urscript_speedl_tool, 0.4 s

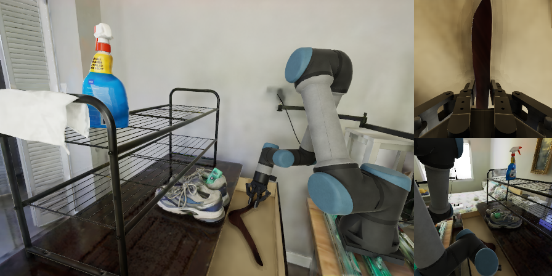R 254 555 865, -27 92 -28, 74 1 -68, 21. Camera 447, 1 26 96, 100 -5 0

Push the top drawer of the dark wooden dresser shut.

speedl(in_tool([-0.001, -0.001, 0.000, 0.00, 0.00, 0.00]), a=5)
rq_move(150)
